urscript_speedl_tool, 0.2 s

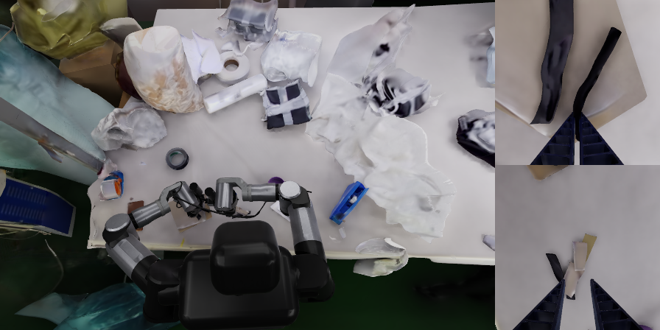R -84 1184 218, 0 100 -1, 6 1 100, 33. L -261 1236 217, 0 100 0, 37 0 93, 8. Camera 1256, -1 94 35, 100 1 0

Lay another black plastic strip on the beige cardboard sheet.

speedl(in_tool([-0.001, -0.002, 0.006, 0.00, 0.00, 0.00]), a=5) # right
rq_move(173) # right
speedl(in_tool([0.000, 0.000, 0.000, 0.00, 0.00, 0.00]), a=5) # left
rq_move(255) # left
